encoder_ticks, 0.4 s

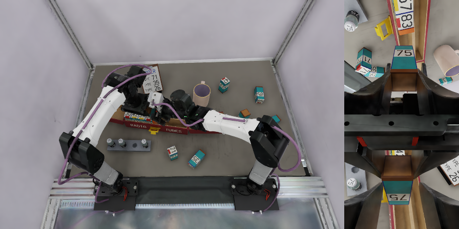R joints 53 99 70 8 -15 -20, 288 127 195, 32 88 -35, 94 -26 21, 58. L joints -24 91 92 -80 -4 -99, 287 153 214, 21 -2 -98, 94 -26 21, 35. Camera -157 10 965, 49 4 -87, 0 -100 -5
2653,3174,2840,2138,1875,1816,58,1778,3078,3099,1139,2004,924,35

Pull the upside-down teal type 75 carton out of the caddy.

2657,3168,2837,2144,1880,1825,24,1778,3078,3101,1141,2003,921,24
